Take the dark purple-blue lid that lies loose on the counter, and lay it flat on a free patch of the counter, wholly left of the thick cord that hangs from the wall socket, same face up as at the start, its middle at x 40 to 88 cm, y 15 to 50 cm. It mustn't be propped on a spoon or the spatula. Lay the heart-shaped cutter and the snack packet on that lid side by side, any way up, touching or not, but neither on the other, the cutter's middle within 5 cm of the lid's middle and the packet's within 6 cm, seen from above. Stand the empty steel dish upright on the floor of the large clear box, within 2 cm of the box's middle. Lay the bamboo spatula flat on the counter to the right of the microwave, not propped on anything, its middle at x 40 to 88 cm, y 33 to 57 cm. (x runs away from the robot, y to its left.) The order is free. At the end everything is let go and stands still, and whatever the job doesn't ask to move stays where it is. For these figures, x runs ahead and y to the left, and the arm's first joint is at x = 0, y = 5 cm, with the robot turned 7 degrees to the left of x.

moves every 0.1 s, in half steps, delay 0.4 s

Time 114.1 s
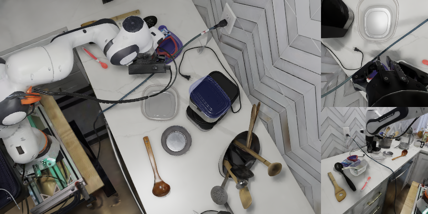C572 R491810390516599500401516503027e380716329

R496502412500494488500
R498504411500494488500
R502508402502492486500
R501506417500494488500
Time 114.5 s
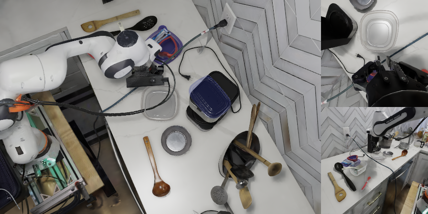C572 R491810378521598500402521501027e374714325

R500508415500494488500
R500510413500494486500
R505512404500492486500
R503510418500494488500
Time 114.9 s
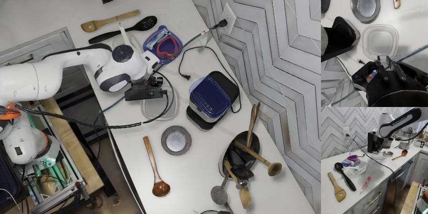C572 R491811365526596501404526500027e369713321

R503512416500494488500
R505514416500494486500
R505518408500492486500
R504516422500494488500
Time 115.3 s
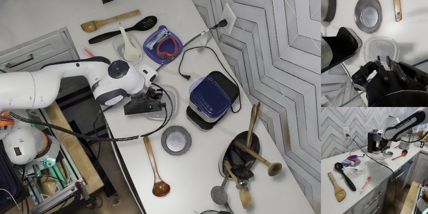C572 R492814354531595501405531499027e366713318

R503518420500494488500
R505520418500494486500
R506522412500494486500
R504518426500494488500
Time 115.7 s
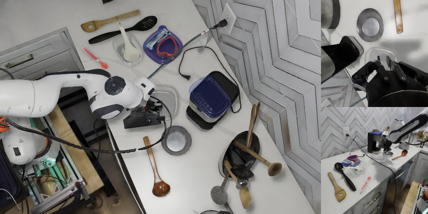C572 R494817342536593502407536497027e364713316

R506518434500496490500
R508516446501496492500
R508516450501496492500
R509516456501496494500
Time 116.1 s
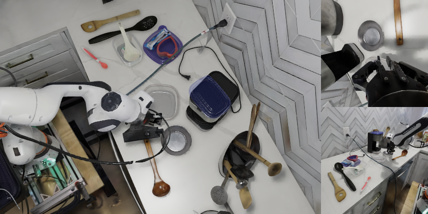C572 R495821331541591502409541495027e364713314

R510516464501496494500
R508510476
R509508480
R509508482
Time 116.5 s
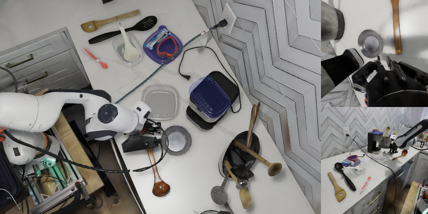C572 R495824323545590502411545494027e365713313

R509508480501498496500
R509510478
R508510476501498494500
R509508480
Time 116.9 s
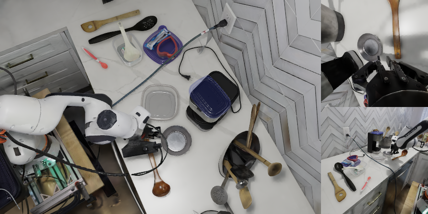C572 R495825319546589503411546493027e366713312

R508504485
R508502489
R507498491
R507498493
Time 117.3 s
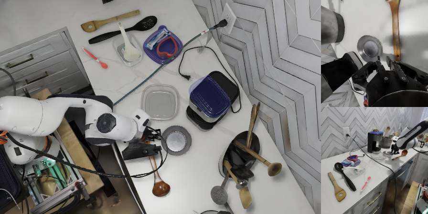C572 R495827317547588503412547493027e367713312

R507498493
R507500493
R505500495
R504500497
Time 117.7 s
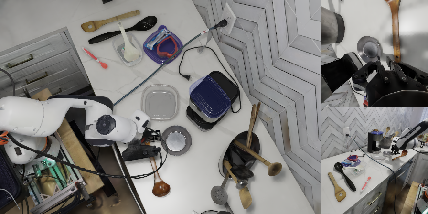C572 R495827317547588504412547493027e368713311

hold
hold
hold
R512512496
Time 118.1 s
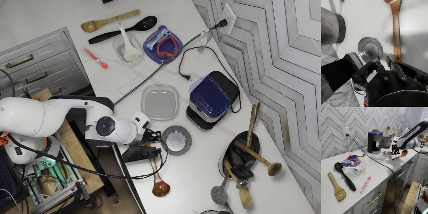C572 R496827316548588504413548492027e368713311

R519522493
R519522493
R523526494
R524526498
R524524498
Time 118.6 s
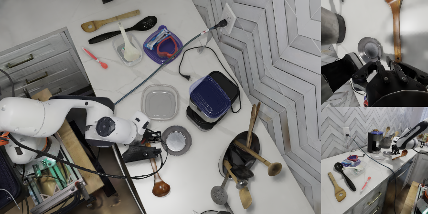C572 R496828316548587504413549493027e369713312

R524522498
R522516498
R520514499
R520512501
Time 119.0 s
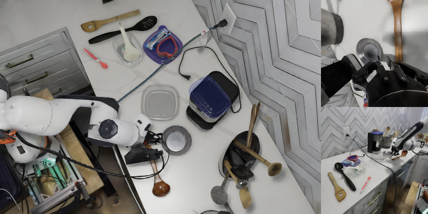C572 R498832315548587505413549493027e373714313

R520512501
R518508501
R516504499
R512500500
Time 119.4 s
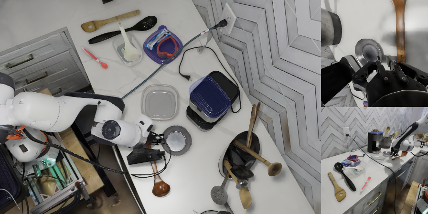C572 R499835315548588504413548493027e378715316

R510496500
R508496501
R508494501
R506496501
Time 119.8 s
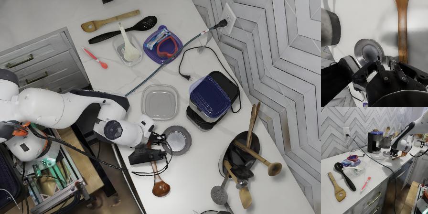C572 R501837315548588504413548493027e380715318

R504498501
hold
R500502502500500502474
R498502500500500502474
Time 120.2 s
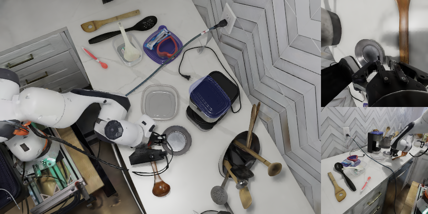C572 R502837315548587504413549492027e381716319

R498502500500500502476
R498500500502500502487
R498500500502500502495
R494504501
